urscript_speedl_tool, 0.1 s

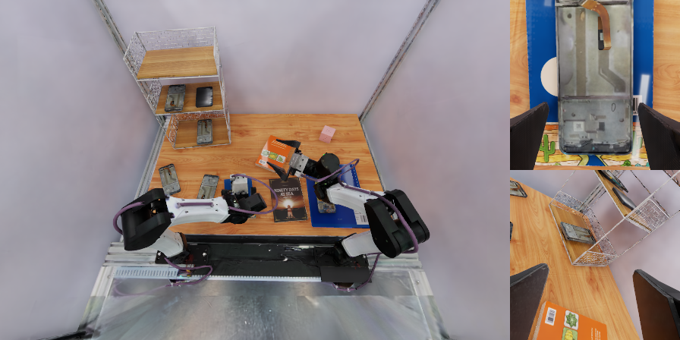R 66 612 438, -93 -14 34, 35 -63 69, 84. L -74 815 321, -9 70 71, 99 3 10, 84. Camera 864, -1 86 51, 100 1 0

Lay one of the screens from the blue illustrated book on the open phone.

speedl(in_tool([0.000, 0.000, 0.000, 0.00, 0.00, 0.00]), a=5) # right
rq_move(0) # right
speedl(in_tool([0.006, 0.004, -0.001, 0.01, 0.01, -0.02]), a=5) # left
rq_move(0) # left
